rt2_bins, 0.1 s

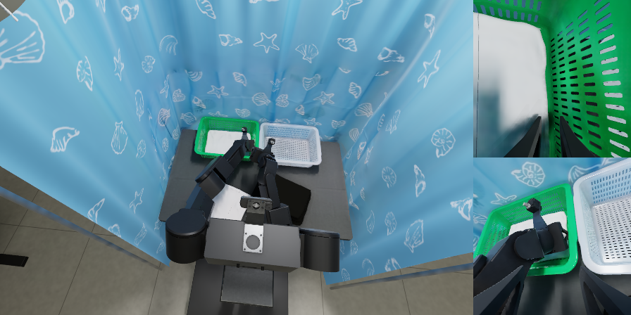R 512 -20 214, 79 27 -56, 1 -91 -42, 58. L 651 22 40, 51 -28 -81, -4 -95 31, 18. Camera -161 42 1257, 51 3 -86, 9 -100 2

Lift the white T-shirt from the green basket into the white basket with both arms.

0 128 128 128 128 128 128 109 128 128 128 128 128 128 215
